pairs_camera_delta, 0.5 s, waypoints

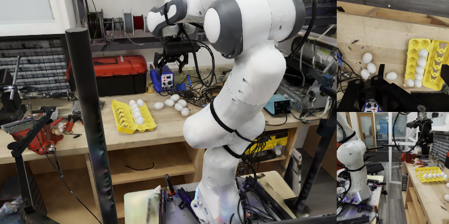R 8 -170 1118, -6 77 64, -95 16 -28, 88. Camera 772, 0 -86 -51

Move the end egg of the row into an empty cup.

position x=-135 y=+25 z=+132 rotation rx=+0.7 ry=+1.8 rz=-0.2
